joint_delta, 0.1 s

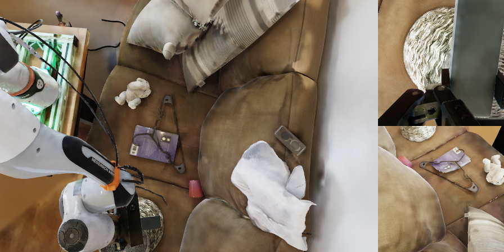R joints -21 30 -25 -122 29 159 94, 415 -461 507, 13 -17 -98, 29 -94 20, 44. Camera 612 -225 1406, -2 15 -99, 100 10 0

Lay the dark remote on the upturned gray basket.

R453521508536522487478460
